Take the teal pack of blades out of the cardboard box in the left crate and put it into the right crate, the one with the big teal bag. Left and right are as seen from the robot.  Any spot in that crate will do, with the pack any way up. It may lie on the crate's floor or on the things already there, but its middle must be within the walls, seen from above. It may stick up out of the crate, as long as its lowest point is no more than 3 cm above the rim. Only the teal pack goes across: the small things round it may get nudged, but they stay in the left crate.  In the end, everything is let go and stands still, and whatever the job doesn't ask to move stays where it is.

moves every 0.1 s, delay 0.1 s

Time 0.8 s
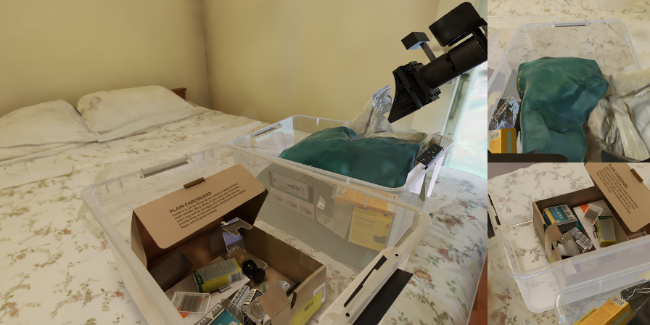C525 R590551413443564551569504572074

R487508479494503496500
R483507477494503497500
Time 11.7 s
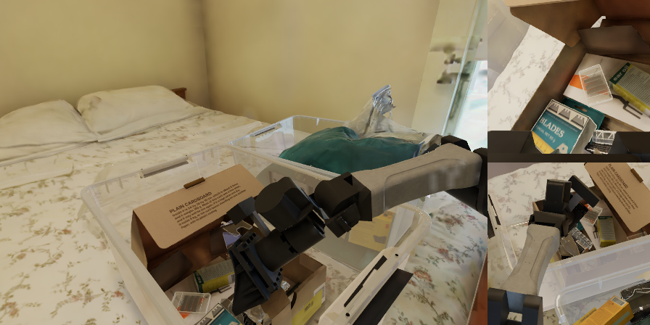C525 R493611332422563495526540588026

R499497499
R499497499
R499497499
R499497499
R499498499
R499498499
R499498499
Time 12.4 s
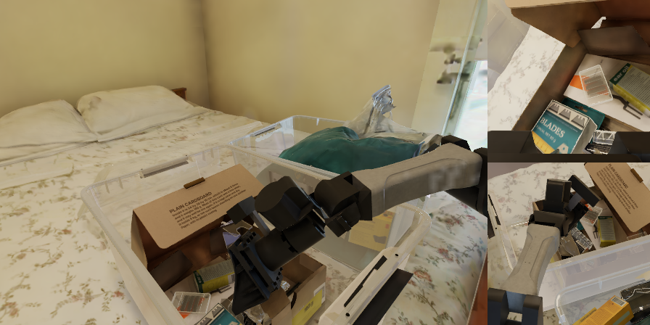C525 R493610332422562495526540588026

hold
hold
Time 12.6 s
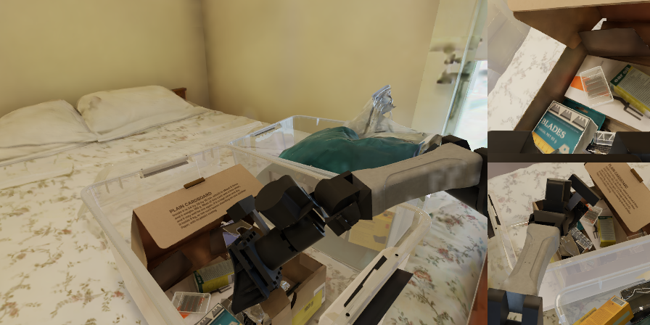C525 R493610332422562495526540588026

R501502500
R501502501
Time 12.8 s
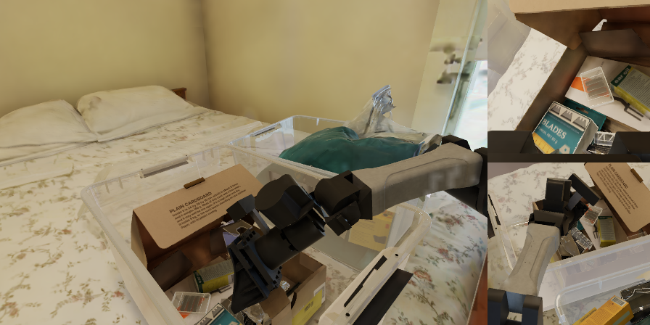C525 R493609332422562495526540588026

R501502501
R501504501
R502506500
R502506500
R501503500
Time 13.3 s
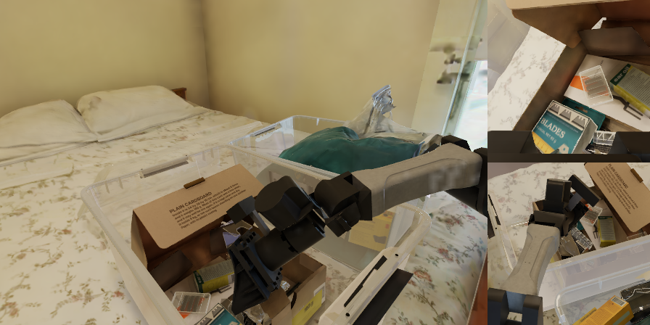C525 R493611332422563495526540588026

hold
hold
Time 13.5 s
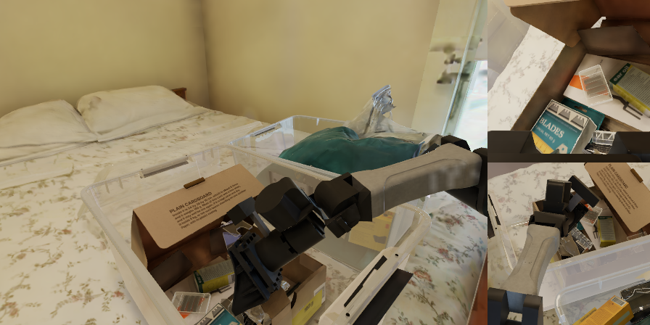C525 R493611332422562495526540588026

hold
R501501500500500500473
R501500500500500500473
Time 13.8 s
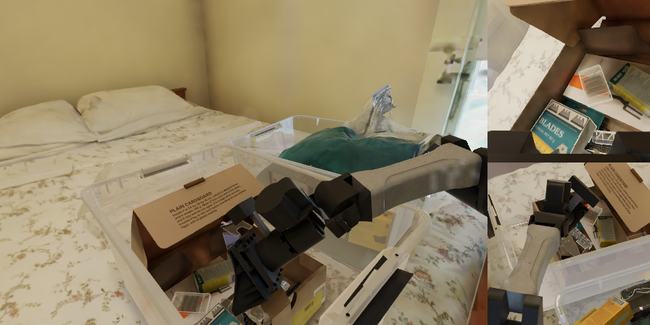C525 R493611332422562495525540588013

R501501500499501499487
R502502501500501498494
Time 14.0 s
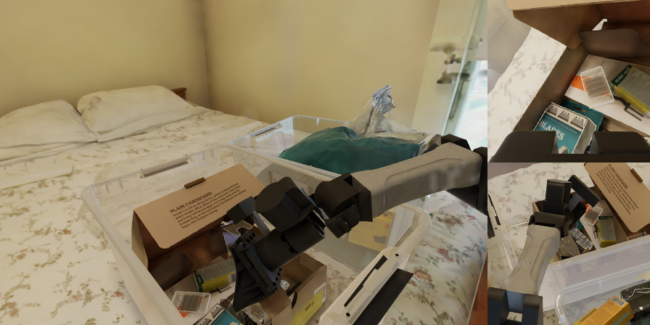C525 R493611332421561495525540588005

R502502501500500498494
R502502500500500498494
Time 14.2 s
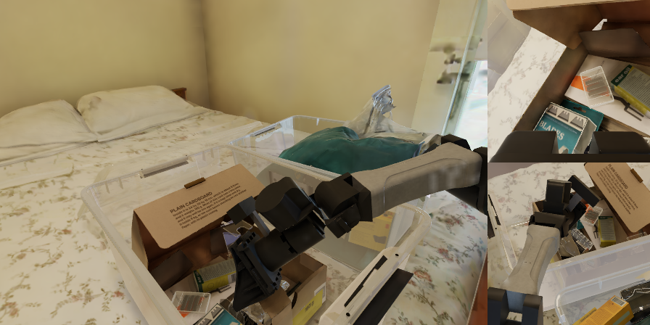C525 R493611332421562495525540588005

R502493501500500500494
R502484501
R502476502500500502494
R501467502500500503494
R501468501500500503495
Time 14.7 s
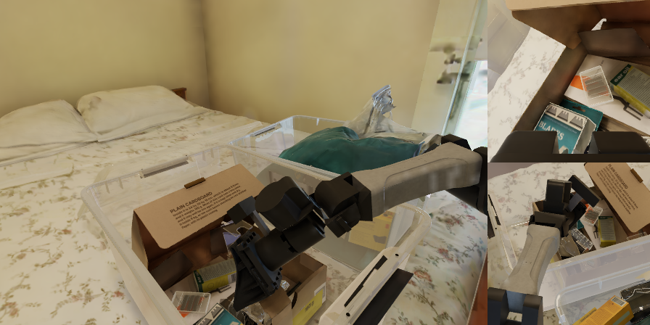C525 R493610333422562495526540588005

R500469500499500504495
R499469500499500504496
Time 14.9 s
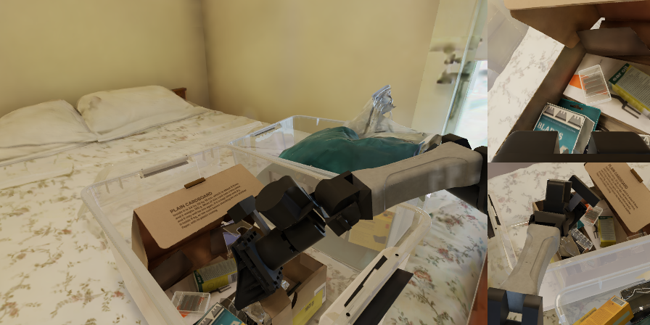C525 R494610333422563495526539588004

R498469500499500505496
R498469499499500505496
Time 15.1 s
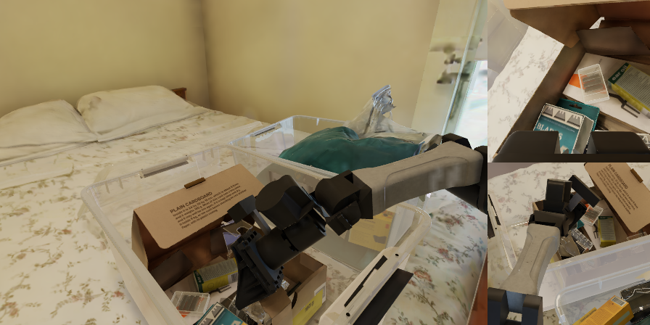C525 R494610333423563495527539588004

R498469499499500505496
R497471499499500505496
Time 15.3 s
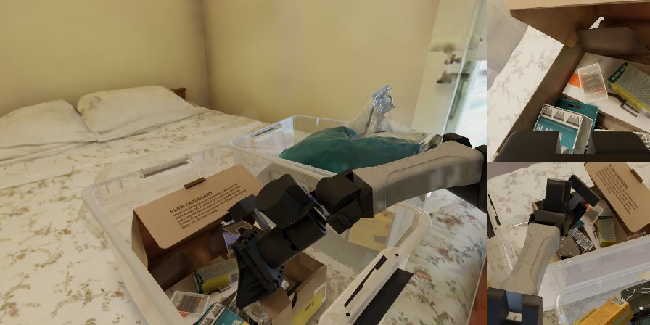C525 R494609333423563495527539588002

R495476499499500505497
R495485499499500504498
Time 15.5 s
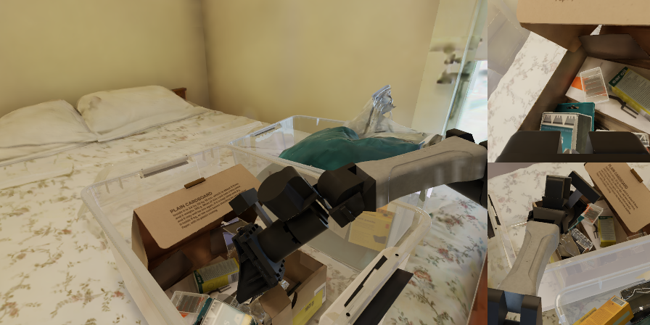C525 R494605333421562495526540588002

R496492499
R497496500
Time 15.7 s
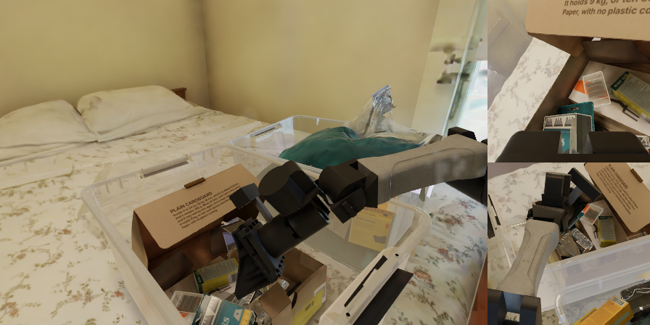C525 R494604333421561495526540588002

R497496499
R497496499
R498497499
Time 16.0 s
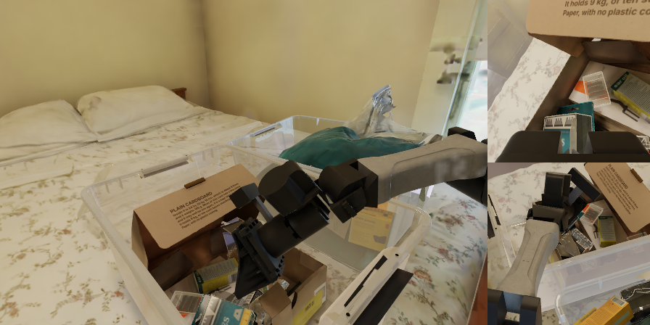C525 R494603333421561495525540588002

R498499499
hold
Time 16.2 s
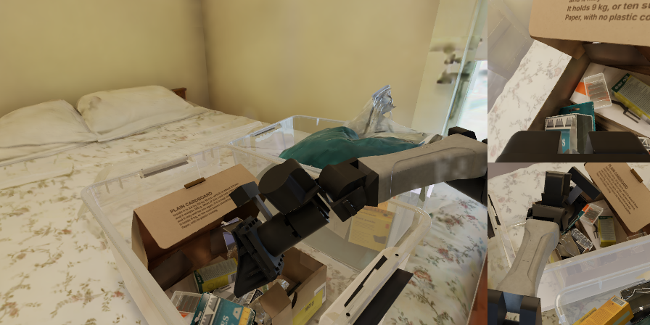C525 R493603333420560495525540588002

hold
R500489500
R501479501500500502498
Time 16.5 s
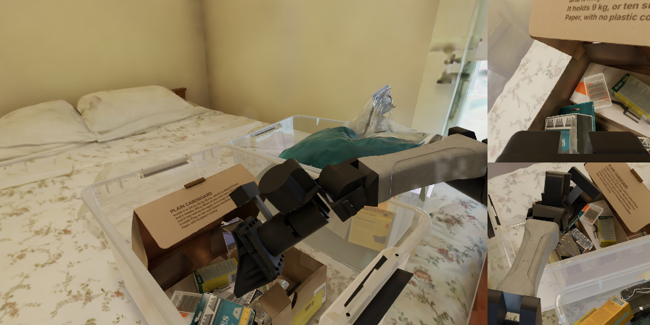C525 R493602333420560495525541588002

R505464502
R511456504500501502498
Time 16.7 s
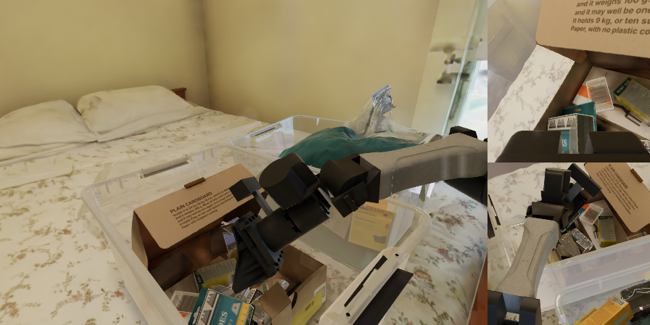C525 R493598333419559495524541588002

R517445506499502502498
R522438508499503501498
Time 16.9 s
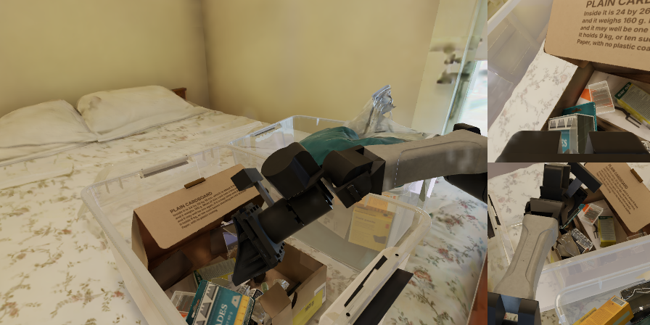C525 R494590333418557495523542587002

R526439511498505500498
R530448514498506498498
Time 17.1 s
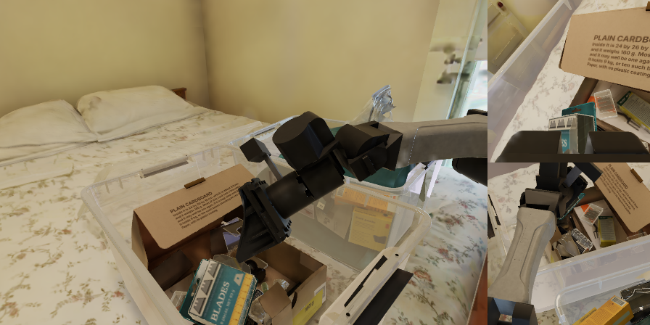C525 R496576333415552494522545586002

R535456518498508495498
R538459522498510494498
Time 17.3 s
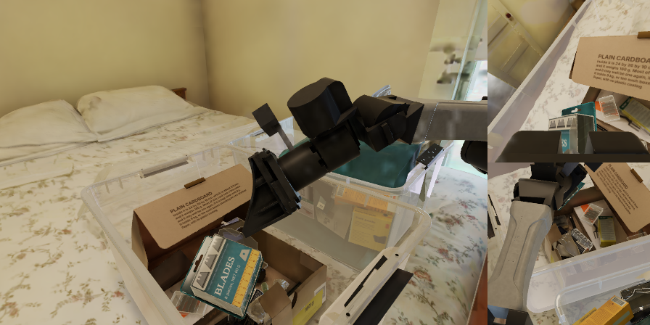C525 R500565334414550494522548585002

R542464528498511493498
R544466533498512492498
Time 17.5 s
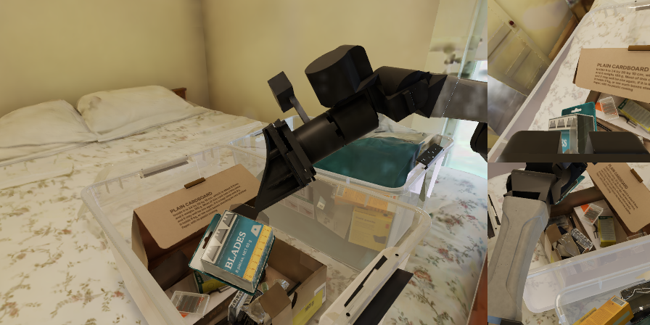C525 R506556336413550496525550583002

R549472539499512492498
R553478543499511491498
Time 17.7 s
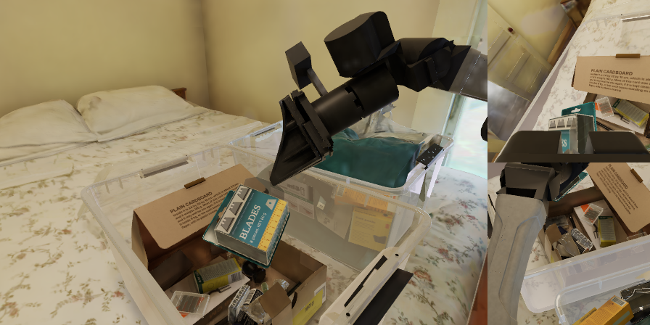C525 R512546340413550499528551581002

R550491542500510490498
R543499539501508491498
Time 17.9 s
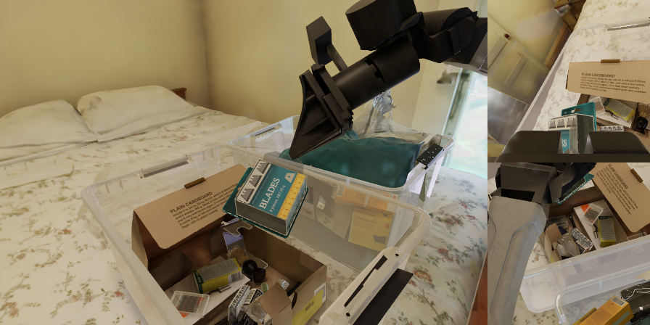C525 R521540347414551503533552579002

R537508534501506491498
R527518524501504490498
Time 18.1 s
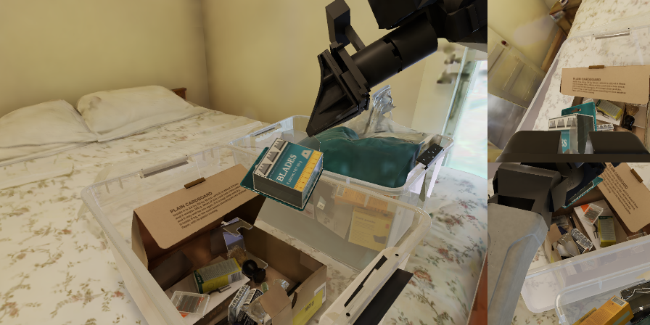C525 R527536353414551506536552578002

R526519524501504490498
R529517525501504491498
